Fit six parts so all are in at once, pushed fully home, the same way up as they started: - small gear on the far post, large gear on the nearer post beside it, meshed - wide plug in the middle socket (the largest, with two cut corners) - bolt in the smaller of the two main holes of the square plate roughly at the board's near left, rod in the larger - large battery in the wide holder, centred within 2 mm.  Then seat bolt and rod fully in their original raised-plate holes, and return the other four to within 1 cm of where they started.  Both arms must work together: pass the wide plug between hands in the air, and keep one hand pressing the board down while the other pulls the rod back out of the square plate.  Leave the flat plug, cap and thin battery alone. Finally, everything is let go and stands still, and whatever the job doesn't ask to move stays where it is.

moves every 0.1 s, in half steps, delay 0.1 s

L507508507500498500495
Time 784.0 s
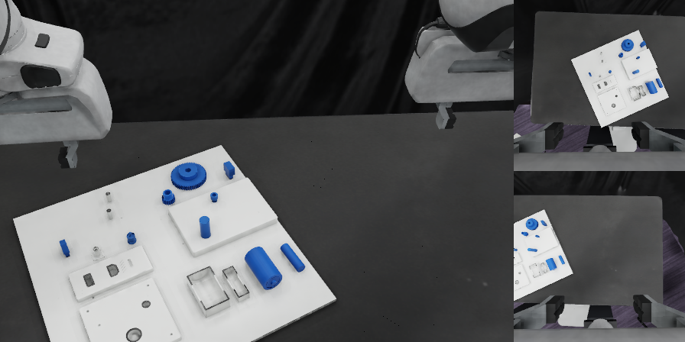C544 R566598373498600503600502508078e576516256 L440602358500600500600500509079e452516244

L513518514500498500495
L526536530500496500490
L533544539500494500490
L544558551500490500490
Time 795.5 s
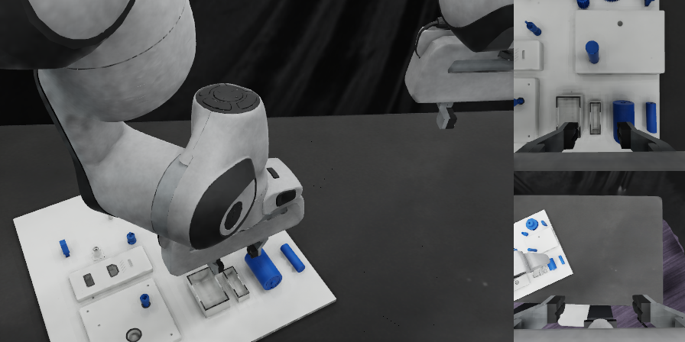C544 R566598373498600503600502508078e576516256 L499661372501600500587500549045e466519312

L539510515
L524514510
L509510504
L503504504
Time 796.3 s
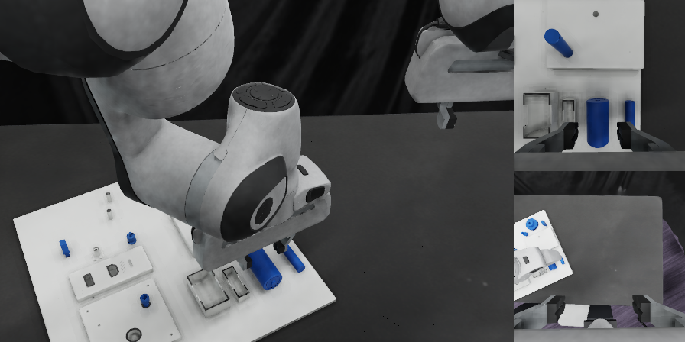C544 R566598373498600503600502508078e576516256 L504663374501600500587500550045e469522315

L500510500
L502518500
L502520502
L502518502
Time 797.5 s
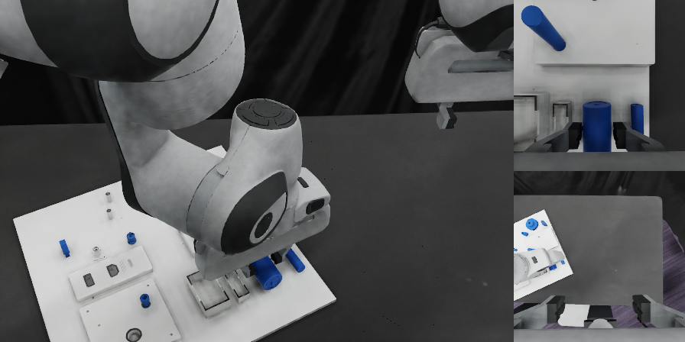C544 R566598373498600503600502508078e576516256 L505669374500600500587500550032e472525319

L500502500500500500490
L500502500500500500495
L500502500500500500495
L500502500500500500495
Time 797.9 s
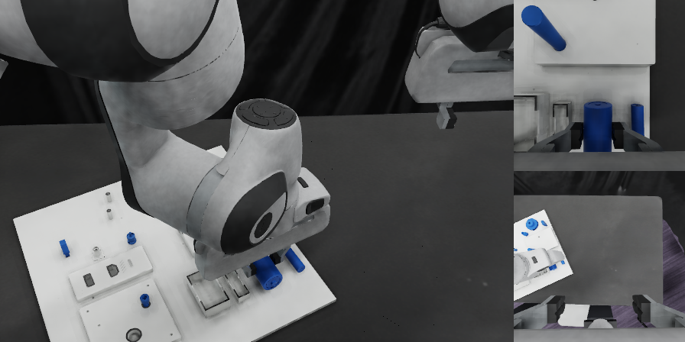C544 R566598373498600503600502508078e576516256 L505669374500600500587500550032e472525319

L500502500500500500505
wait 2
L500488500
L498476500
L480462491
L460456481
L435466469
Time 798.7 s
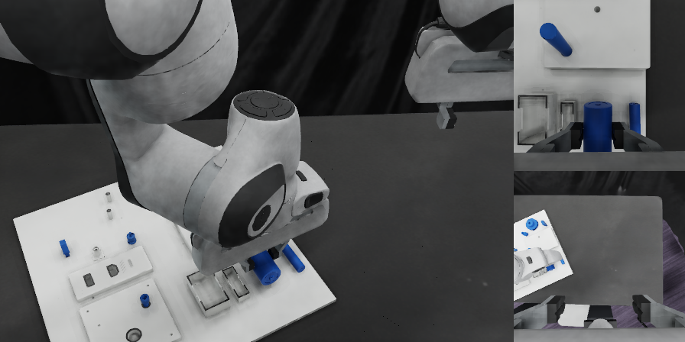C544 R566598373498600503600502508078e576516256 L501664373499600500587500550032e469521315

L424472465500502500500
L429484466
L438490471
L464504482
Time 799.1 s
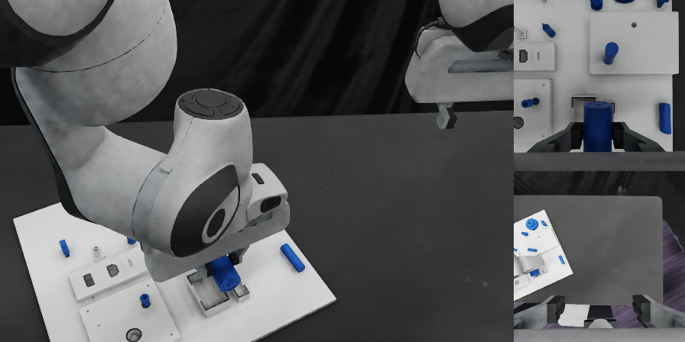C544 R566598373498600503600502508078e576516256 L487661366499600500587501549032e463517309

L480514489
L496510499
hold
L498494502
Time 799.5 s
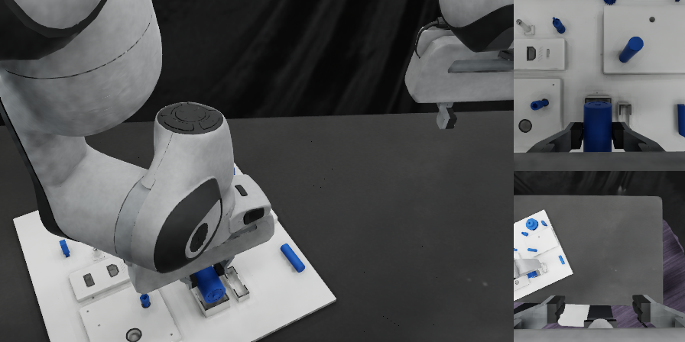C544 R566598373498600503600502508078e576516256 L484663365499600500587500549032e462517310

L498494500
L498494498
L500496500
hold
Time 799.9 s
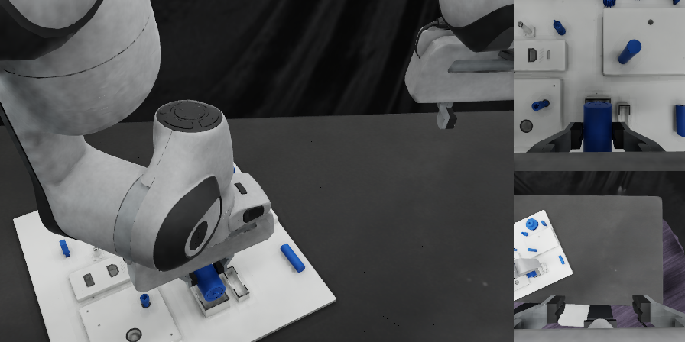C544 R566598373498600503600502508078e576516256 L484662365499600500587500549032e462517309

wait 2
L500502500
L500506502
L500510502
L500514502
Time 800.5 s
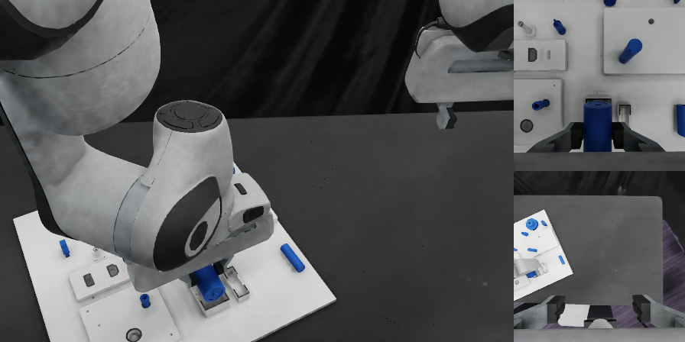C544 R566598373498600503600502508078e576516256 L484663365499600500587501549032e462517310

L500516502
L500516502
L500512502
L500510502
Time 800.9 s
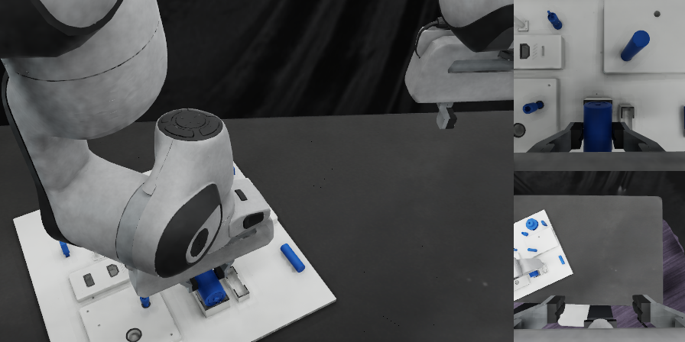C544 R566598373498600503600502508078e576516256 L484666365500600500587501549032e463519312

L500504502
hold
hold
hold
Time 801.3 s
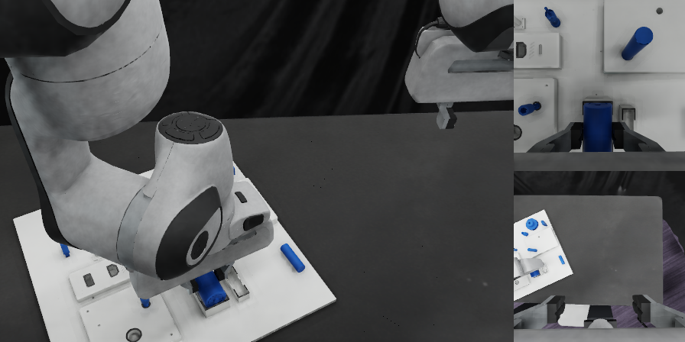C544 R566598373498600503600502508078e576516256 L484667365500600500587500549032e463519314

hold
L500504500
L500508500
L500512500
L500512502
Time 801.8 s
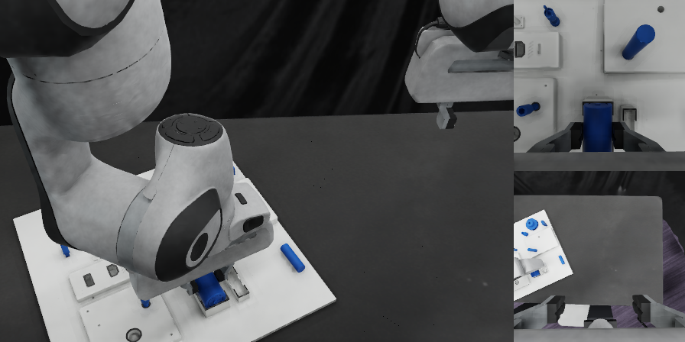C544 R566598373498600503600502508078e576516256 L484668365499600500587500549032e464520314

L500508502
L500504500
L500502500
L500504500
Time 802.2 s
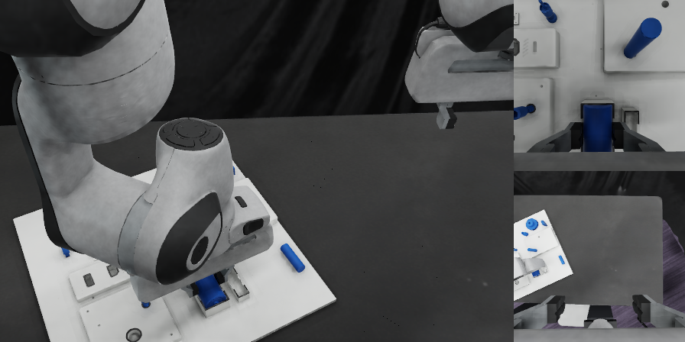C544 R566598373498600503600502508078e576516256 L484669365499600500587500549032e464521316

L500504500500500500514
L500504500500500500510
L500502500500500500506
hold
hold
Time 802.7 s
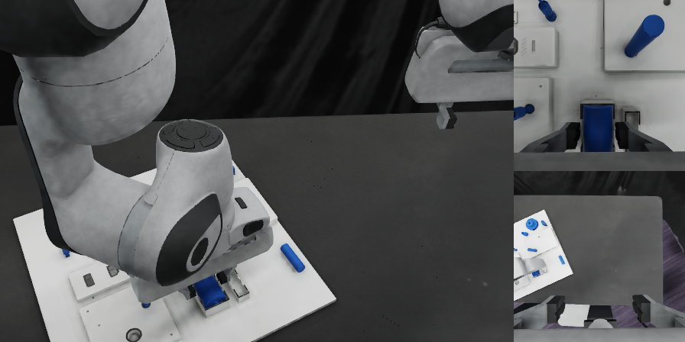C544 R566598373498600503600502508078e576516256 L484669365499600500587500549038e464521316

hold
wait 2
L500486500
L500472500
L499456516500500500495
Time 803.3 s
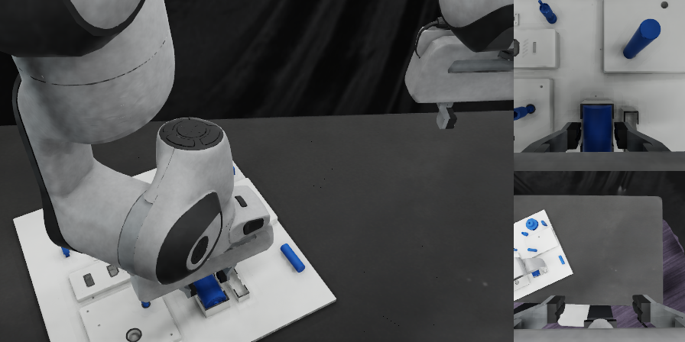C544 R566598373498600503600502508078e576516256 L484667366499600500587500549038e463520314

L496450533500500500495
L492462569498500498495
L492476591
L495492592498500498496
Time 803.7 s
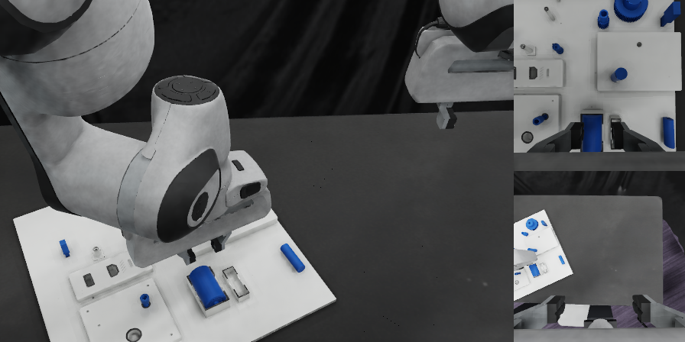C544 R566598373498600503600502508078e576516256 L483659375500600501587500549032e461517310

L498498578
L499506549
L496512533
L499512514
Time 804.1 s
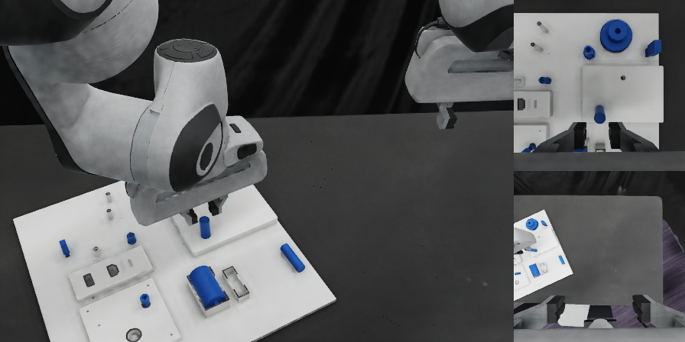C544 R566598373498600503600502508078e576516256 L482659390500600500587500549026e461521317

L501506506
hold
hold
hold
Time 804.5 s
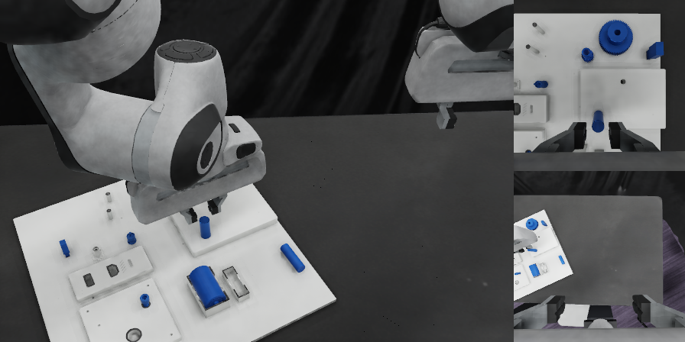C544 R566598373498600503600502508078e576516256 L482659391500600500587500549026e461522319

L504506497
L504512497
L504518499
L502520502
L502520502
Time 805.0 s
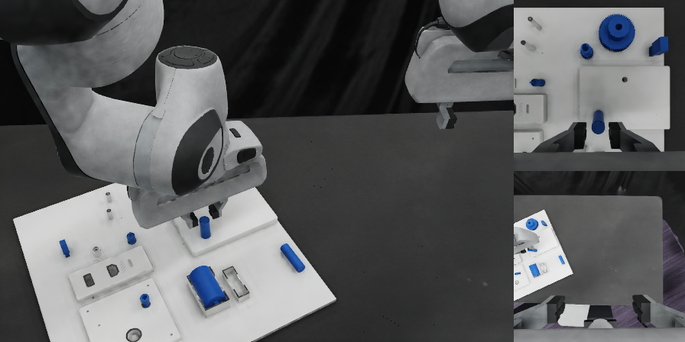C544 R566598373498600503600502508078e576516256 L482662390500600500587500549026e461523320

L502518502
L502516502
L503514504
L501508504500500500495
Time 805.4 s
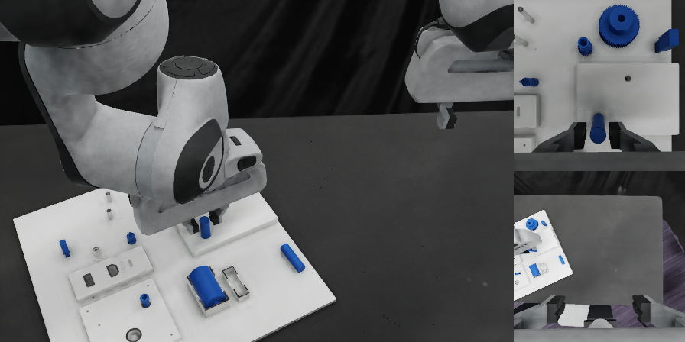C544 R566598373498600503600502508078e576516256 L482665390500600500587500549026e462524322

L500504502500500500495
L500500502500500500495
L500500502500500500492
L500500502500500500490
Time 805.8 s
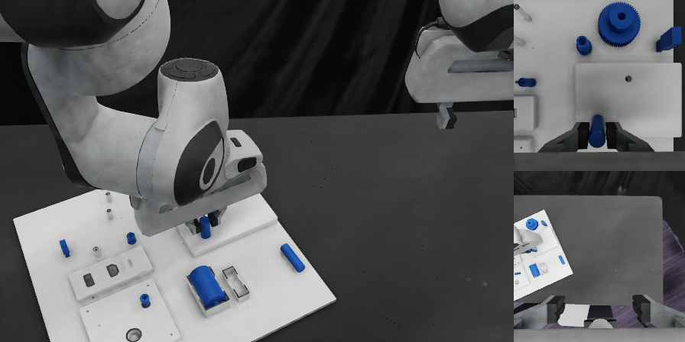C544 R566598373498600503600502508078e576516256 L482665391500600500587500549016e462525323

L500500500500500500492
L500500500500500500495
L500500500500500500495
L500500500500500500505
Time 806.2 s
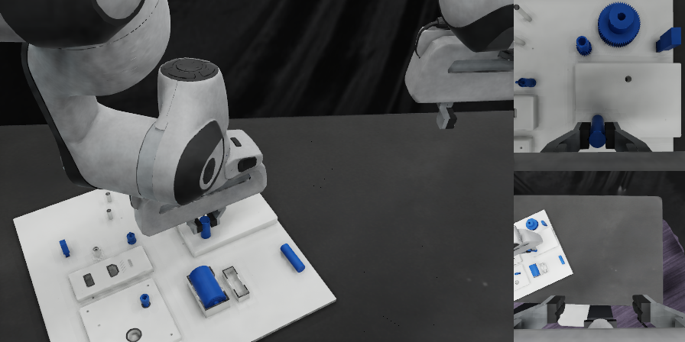C544 R566598373498600503600502508078e576516256 L482665391500600500587500549016e462525323

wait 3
L500496498
L499490496
L499480496
L499472496
